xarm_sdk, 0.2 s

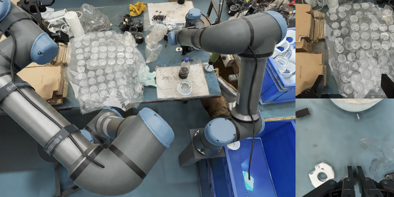R 638 -303 14, 0 0 -100, -89 -46 0, 9. L 373 363 430, 49 0 -87, 0 -100 0, 88. Camera -194 24 961, 46 -3 -89, -9 -100 -1
right.set_servo_cartesian([638.0, -302.6, 13.7, -180.0, 0.1, -62.5])
right.set_gripper_position(85)
left.set_servo_cartesian([373.4, 362.8, 430.5, 179.8, -29.3, 0.3])
left.set_gripper_position(850)

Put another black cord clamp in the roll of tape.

right.set_servo_cartesian([637.3, -302.6, 17.0, -180.2, 0.2, -62.5])
right.set_gripper_position(74)
